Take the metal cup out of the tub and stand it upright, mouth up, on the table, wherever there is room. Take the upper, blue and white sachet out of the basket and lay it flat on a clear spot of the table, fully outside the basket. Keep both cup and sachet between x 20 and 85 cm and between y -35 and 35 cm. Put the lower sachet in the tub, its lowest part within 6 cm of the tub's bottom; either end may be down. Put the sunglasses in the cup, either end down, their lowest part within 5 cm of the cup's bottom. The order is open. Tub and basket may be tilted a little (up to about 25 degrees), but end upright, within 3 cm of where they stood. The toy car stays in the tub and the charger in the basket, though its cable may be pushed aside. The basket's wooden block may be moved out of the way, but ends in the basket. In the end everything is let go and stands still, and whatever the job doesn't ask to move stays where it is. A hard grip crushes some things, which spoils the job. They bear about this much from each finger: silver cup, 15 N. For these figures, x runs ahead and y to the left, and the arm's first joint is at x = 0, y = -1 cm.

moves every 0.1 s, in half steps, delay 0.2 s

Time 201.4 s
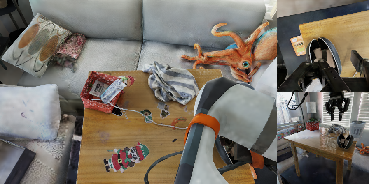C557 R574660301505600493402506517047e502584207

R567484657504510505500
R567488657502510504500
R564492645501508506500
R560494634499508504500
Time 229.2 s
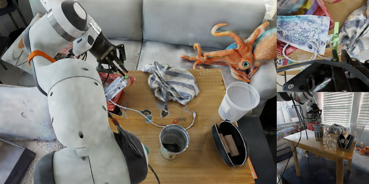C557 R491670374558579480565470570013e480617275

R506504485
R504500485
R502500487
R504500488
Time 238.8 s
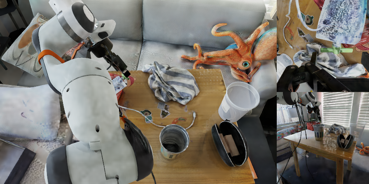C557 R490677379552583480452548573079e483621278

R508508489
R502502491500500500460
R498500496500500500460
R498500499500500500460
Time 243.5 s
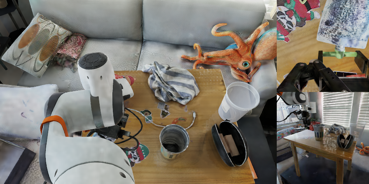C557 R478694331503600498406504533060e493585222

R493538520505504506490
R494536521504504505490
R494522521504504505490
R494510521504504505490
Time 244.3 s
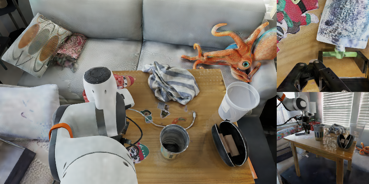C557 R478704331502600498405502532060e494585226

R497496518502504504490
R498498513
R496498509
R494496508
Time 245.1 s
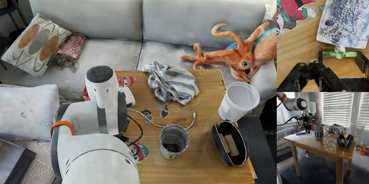C557 R478704333500600500406500534060e494585227

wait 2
R501498496
R501498496
R501498496
R501498496
R501498496
R501498496
R500498497498500499516
R500498497500500500516
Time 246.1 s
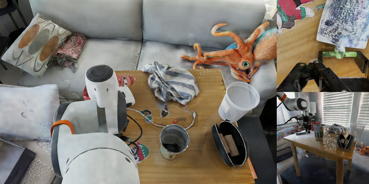C557 R477704334500600500406500534060e494585227

R500498500500500500516
R500498500500500500510
hold
hold
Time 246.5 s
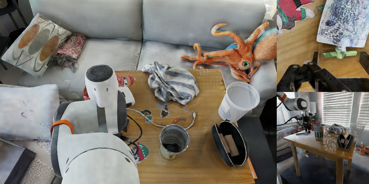C557 R477704333500600499406500534075e494585227

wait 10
R501482498
R501466498
R501432498501514498482
R503404500501526498482
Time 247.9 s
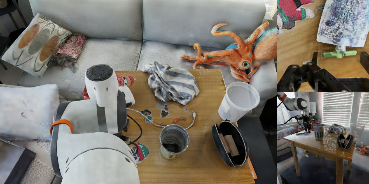C557 R477703333500600499406500534076e494585226

R503378500501544498485
R503362500503558500495
R501364506503566500500
R500372513502570501500
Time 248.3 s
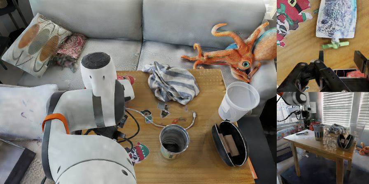C557 R477690333500600499412501548057e494585221

R496398529500570500500
R491422546500572500500
R485452564497572500500
R479474579497572500500
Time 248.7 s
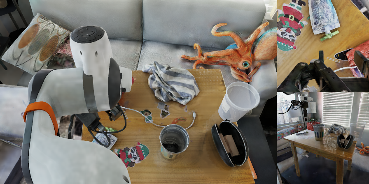C557 R476670334500600501434499575057e493584216

R474498598497572500500
R474512612496572499500
R474522622497570498500
R471528626497570498500
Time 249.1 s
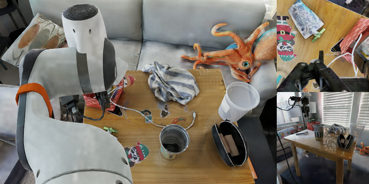C557 R472663342499600502465498594057e493585223

R469528629497570498500
R466528627497570498500
R469524612497558498500
R473522597497548498500
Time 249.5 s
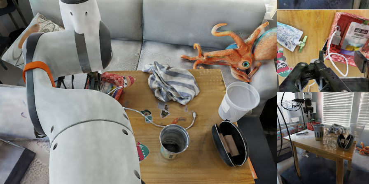C557 R468665356499600501501499600057e494589238

R485518571498530499500
R493512550498518499500
R501510533500508497500
R503508522
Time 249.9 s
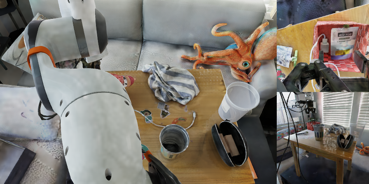C557 R464667367499600500524500597057e494594250

R504510518
R502512517
R502512514
R502510511
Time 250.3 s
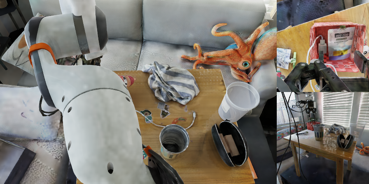C557 R464666369499600500526500596057e494595253

R501506506
hold
hold
R500496497
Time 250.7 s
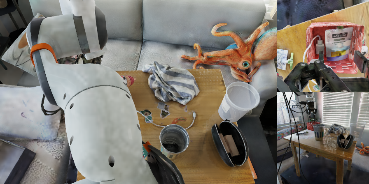C557 R464668371500600500526500596057e494596255

R500496497
R500498497
R501498496
R501498496
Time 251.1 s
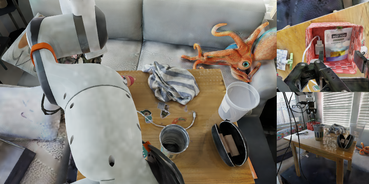C557 R464668371500600500526500596057e494597255

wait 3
R497514498503500500500
R493528500
R487558500507500498500
R484584505511500498500
R487602508511500498500
R492610504508500499500
R499596504
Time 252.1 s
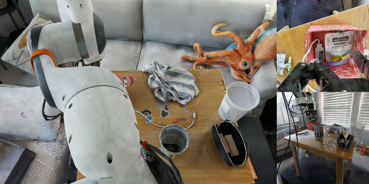C557 R462674371501600501526499597057e494597255

R501582506
R502562507
R504548508
R506542509
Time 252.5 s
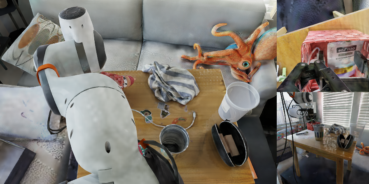C557 R461687371502600502526498597057e494597256

R504540511
R504542511
R504542511
R506534509
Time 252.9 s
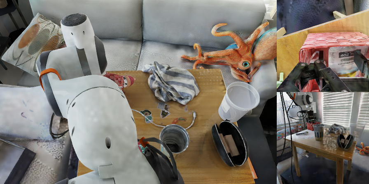C557 R461692371502600502526497597057e494598257

R506526509
R505518504517502498460
R504514498529502494460
R503514492526502495460
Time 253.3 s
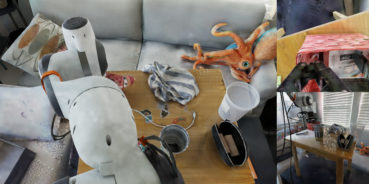C557 R461694371502600503526496597056e494598257

R504512481515500496460
R506516479508500499464
R508524486504500501474
R510530490503502500482
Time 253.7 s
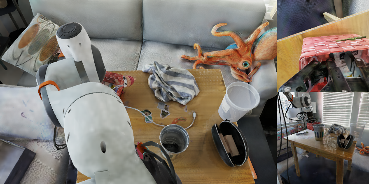C557 R460693372504599514526486596022e493596253

R510534493502502501485
R509530494500502500485
R509528494500502500485
R509528494
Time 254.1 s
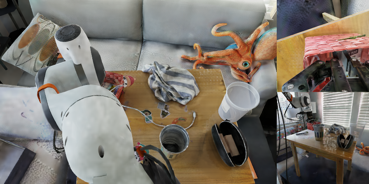C557 R460692371504599515526484595014e493595252

R509528494
R509528494
R509528494
R509528494
R509528494
R509528494
R509528494
R509528494
R509522494
R509516494
R509508494
R509502494
R513502500492498501540
R515502504486496502540
R518504509479494504540
R512498521478492509535
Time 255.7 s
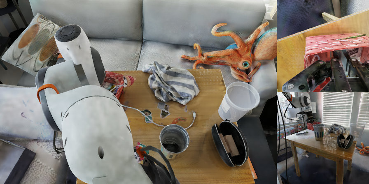C557 R461692371505599515526485595018e493595252

R504496525483492510526
R496494525488494509517
R493494520494496508507
R492494514497496508500
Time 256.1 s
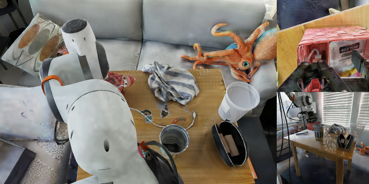C557 R464693371504600506524493597054e494597255

R492492511497496508500
R491492508497496508500
R494494508498498506500
R497496508
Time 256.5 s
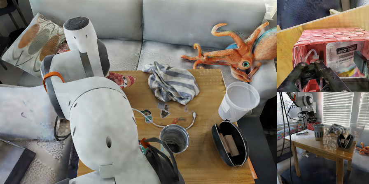C557 R463693372503600505524494597057e494598257

R499500504
hold
hold
hold
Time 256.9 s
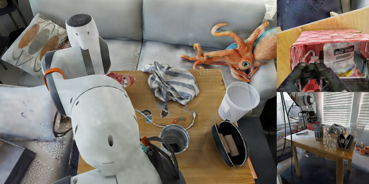C557 R463692373501600504523495597057e494598258

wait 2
R498508496
R498516496
R498524493
R496530492500502500500
R498526493
R496518495
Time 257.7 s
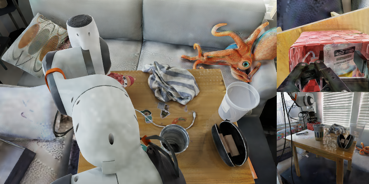C557 R463694373501600503523496597057e494599258

R497512498503502500460
R497510498503502500460
R497508498503502500460
R498508496503502500460
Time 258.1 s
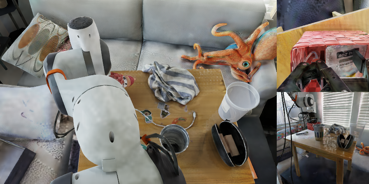C557 R463696373501600503523497597049e494599259

R502510491501502498465
R506518492500502497473
R508522493498502499480
R508522493498502499481
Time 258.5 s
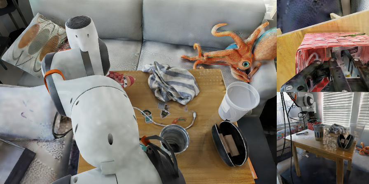C557 R462694373500600505523495597019e494599258

R508524493497502498481
R508524493
R508524493
R508524493
R508524493
R508524493
R508524493
R508524493
R508524493
R508524493
R508526493
R508526493
R508526493
R508526493
R508526493
R508526493
R508526493
R508526493
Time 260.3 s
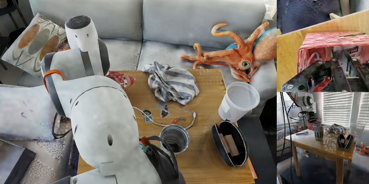C557 R462693373500600505524495597015e494598257

R506514495497500498490
R505502496
R506494502502500497490
R506486505505500496490
R509482512509500494487
R511478516512500494489
R510484513510500493492
R510488507508500493495
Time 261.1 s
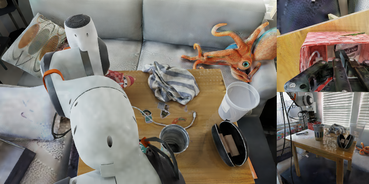C557 R462692374500600507524493597006e494598257

R510488503506500495500
R510490503505500494500
R512490501505500494500
R512490501505500494497
